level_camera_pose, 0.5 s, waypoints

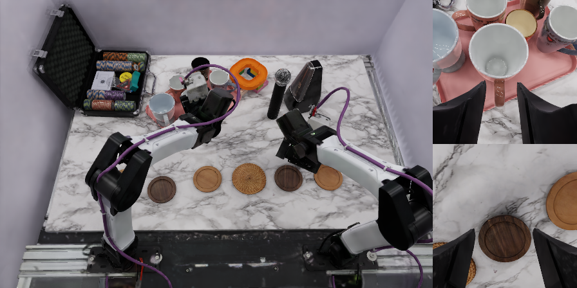R 250 880 445, 24 86 46, 88 1 -47, 73. L -59 825 601, -28 43 86, 93 -11 35, 40. Camera 947, 0 87 49, 100 0 0
R562720361524586546588501453073 L485706400472543586593489535040

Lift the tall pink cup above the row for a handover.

R563721361524586546588500453074 L485721399465549580592501540040
